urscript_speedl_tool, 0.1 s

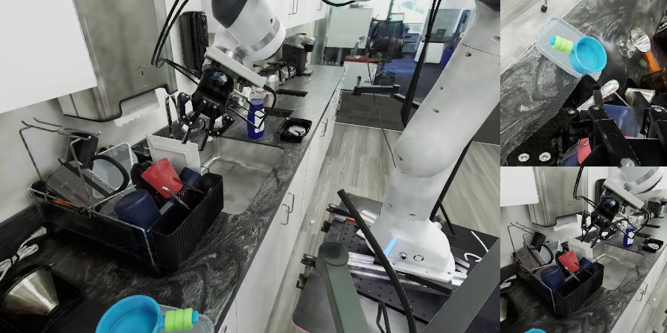R -124 264 530, -30 68 -67, -84 -52 -15, 34. Camera 741, 0 53 85, 100 0 0

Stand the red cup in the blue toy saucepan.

speedl(in_tool([-0.021, 0.036, -0.022, 0.40, -0.08, -0.63]), a=5)
rq_move(40)
